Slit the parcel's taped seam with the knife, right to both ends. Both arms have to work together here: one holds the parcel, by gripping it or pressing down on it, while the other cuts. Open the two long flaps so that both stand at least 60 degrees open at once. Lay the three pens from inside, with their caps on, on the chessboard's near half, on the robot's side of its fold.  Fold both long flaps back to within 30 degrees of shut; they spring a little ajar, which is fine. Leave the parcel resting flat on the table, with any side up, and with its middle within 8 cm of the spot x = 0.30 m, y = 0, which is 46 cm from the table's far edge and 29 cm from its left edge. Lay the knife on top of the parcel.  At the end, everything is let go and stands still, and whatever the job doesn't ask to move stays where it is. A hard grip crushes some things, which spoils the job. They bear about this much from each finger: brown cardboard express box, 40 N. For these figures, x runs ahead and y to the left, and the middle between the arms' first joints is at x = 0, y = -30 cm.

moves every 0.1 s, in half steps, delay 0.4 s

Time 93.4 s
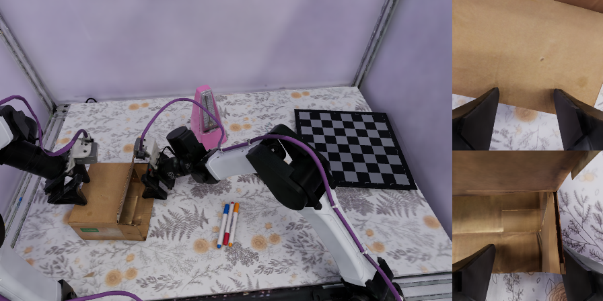C550 R442670366408540503503501600070 L414648348560579510521496402059

R460478452501502510500 L481522510501500508500
R457482470501504508500 L481522510501500508500
R455486486501504508500 L481522510501500508500
R464488499499506506500 L481522510503500508500
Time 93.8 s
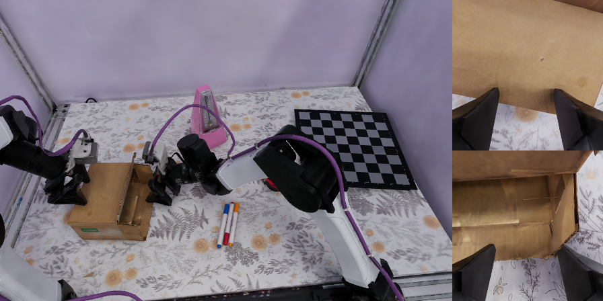C550 R442667359406534504504499600070 L414648348560579510521496402059

R469490509499506506500 L481522510501500508500
R512504503498504504500 L481522510501500508500
R551516495 L481522510501500508500
R590520482 L481522510501500508500
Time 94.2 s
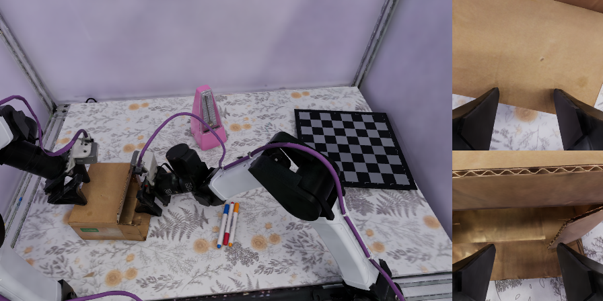C550 R436664353405532504503497600070 L414648348560579510521496402059

R611504476 L481522510501500508500
R582476457503502510500 L481522510501500508500
R546462436507500515500 L481522510501500508500
R511466407507500515500 L481522510501500508500
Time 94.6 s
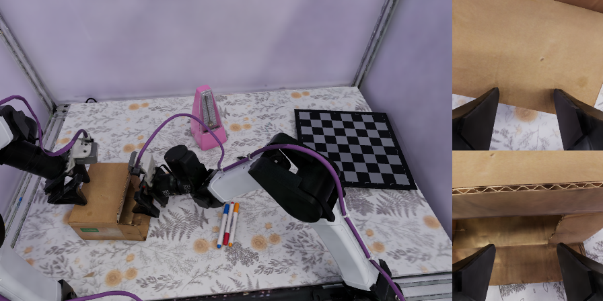C550 R441668350406535504504499600070 L414648348560579510521496402059

R493480385503500510500 L481522510501500508500
R470488409501502508500 L481522510501500508500
R453490447499506508500 L481522510501500508500
R440488498499510508500 L481522510501500508500
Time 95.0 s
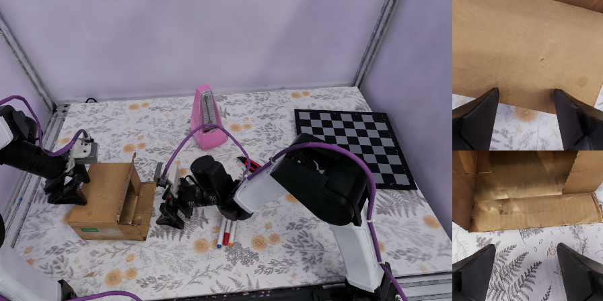C550 R453666343406534505505499600070 L414648348560579510521496402059

R429490526499512508500 L481522510501500508500
R445502555498510504500 L481522510501500508500
R473528570494508497500 L481522510501500508500
R495542576493506491500 L481522510501500508500
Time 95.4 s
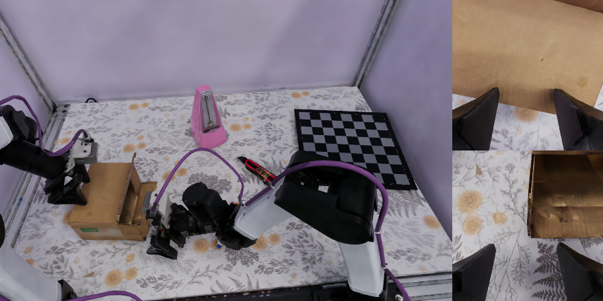C550 R449665325405532501500498600070 L414648348560579510521496402059

R500542582493504491500 L481522510501500508500
R487538571493502491500 L481522510501500508500
R475534556495498493500 L481522510501500508500
R464536539497496494500 L481522510501500508500
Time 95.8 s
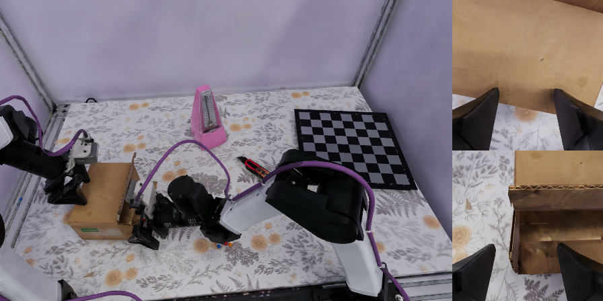C550 R440659333404527506504496600070 L414648348560579510521496402059

R459538528497496494500 L481522508501500508500
R474540520497498492500 L481522510501500508500
R487540513497498492500 L481522510501500508500
R525544514496500496500 L483522508501500508500
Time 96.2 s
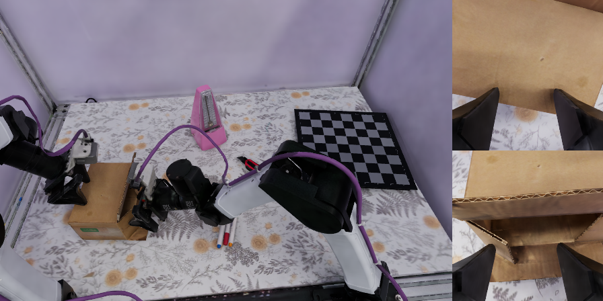C550 R436659342404527507506497600070 L414648348560579510521496402059

R554548521 L483522508501500508500
R584552526498500500500 L483522508501500508500
R601544534500498504500 L483522506501500508500
R583510532505498513500 L483522506501500508500
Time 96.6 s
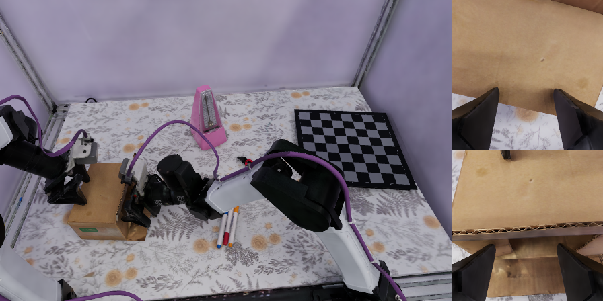C550 R433659344404528506506498600070 L414648348560579510521497402059

R558478525508496519500 L483522506501500508500
R527468515510494519500 L483522506501500508500
R510472505509494515500 L483522508501500508500
R502480502507494511500 L483522506501500508500
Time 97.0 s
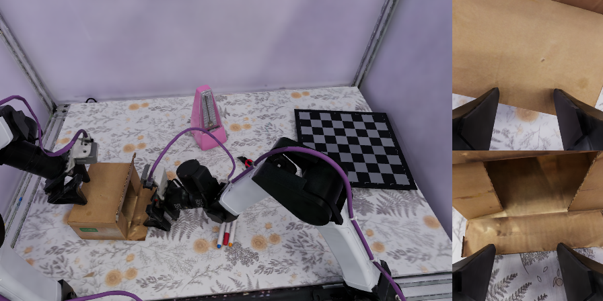C550 R448671347406533507508502600070 L414648348560579510521497402059

R504488504505496507500 L483522506501500508500
R506492505504496504500 L483522508501500508500
R506492505504496504500 L483522506501500508500
R506492505504498504500 L483522506501500508500
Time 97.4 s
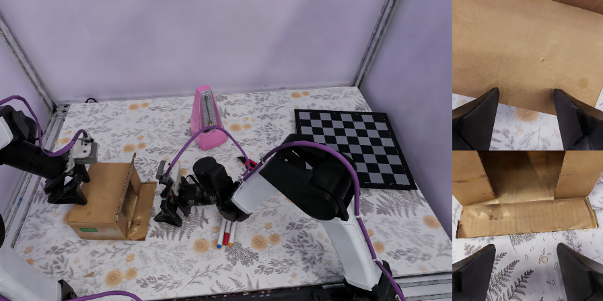C550 R451668348404528507507501600070 L414648349560579510521497402059

R504494504 L483522506501500508500
R502496502 L483522506501500508500
L483522506501500508500
L483522506501500508500
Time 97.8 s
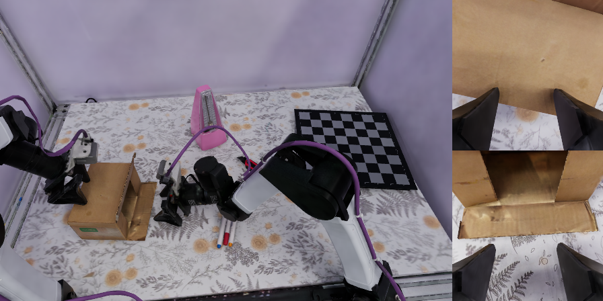C550 R451667348404527505505500600070 L414648349560579510521497402059

L483522506501500508500
L483522506501500508500
L483522506501500508500
R500506502 L475522508501500508500
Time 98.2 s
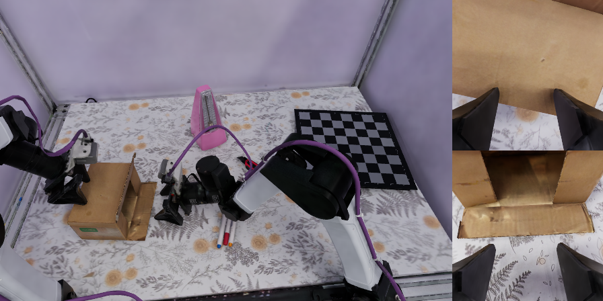C550 R451667349403525505505498600070 L414648349560579510521497402059

R498508502 L467522507501500508500
R496514502 L453522508501500508500
R494520503 L441522509499498508500
R486526503 L433522508499498510500
R478534504 L429522509499500514500
R462536502 L437522508500502518500
R445534505 L445524509500504520500
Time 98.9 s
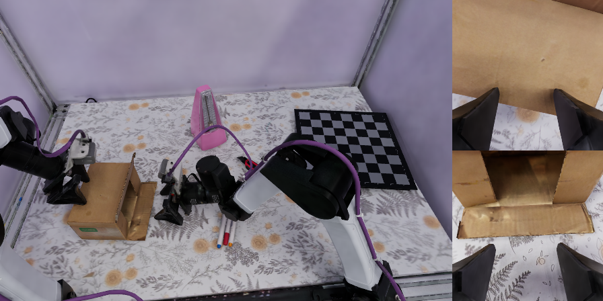C550 R451666349403524505505498600070 L413648349563577511521497402059

R439526504 L451524508502506522500
R438522496496502496500 L451524508502506522500
R455522492493504491500 L455524508502506522500
R470524493491504489500 L457524508502506522500
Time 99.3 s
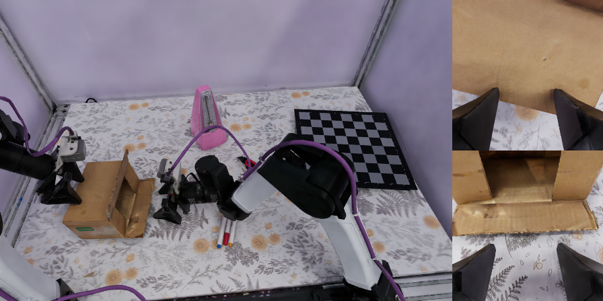C550 R448667351403523506505497600070 L411648349566574512524495403059

R480524494489504487500 L469524507500504524500
R480518496489504489500 L483524508500504524500
R470512497491504491500 L495524508500504522500
R462508494491504491500 L503524506502504522500
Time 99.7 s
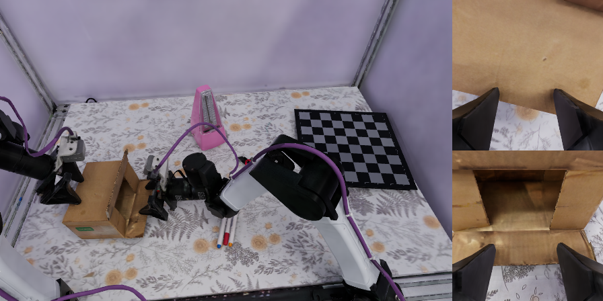C550 R441663350402520505504494600070 L411648349566574512523495403059

R454508494493504493500 L503524506500502520500
R453516492491502491500 L499524506498498518500
R467528493489504491500 L493522505497496516500
R478542494487504489500 L491522505497498512500
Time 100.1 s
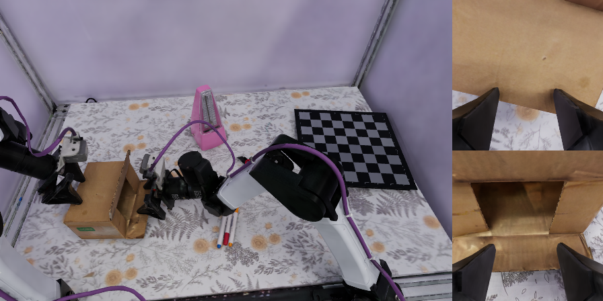C550 R439662351402521506505495600070 L412648349564576511521496402059

R491556493487504487500 L491522505497498512500
R493556493487504487500 L491522505499498510500
R509550493487504487500 L491522505499498510500
R523542492489504485500 L491522505499500510500
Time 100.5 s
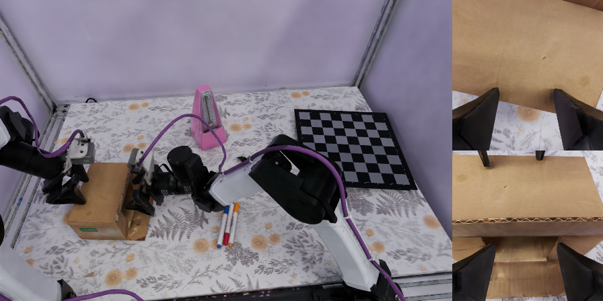C550 R434656351402519506504493600070 L413648349561578512521498402059

R561526492490502483500 L491522505497500510500
R595512491490502479500 L491522505497500510500
R585452492494502477500 L491522505497500510500
R554382503500500482500 L491522505497500510500
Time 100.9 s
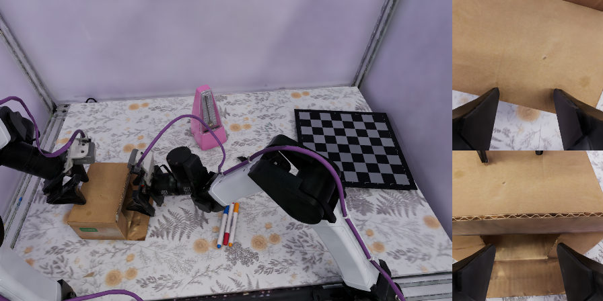C550 R434659351402521506505495600070 L413648349561578512522498403059

R518342502504498482500 L491522505497500510500
R505342494500496478500 L491522505497500510500
R481388492497498472500 L491522505497500510500
R465440489493500465500 L491522505497500510500
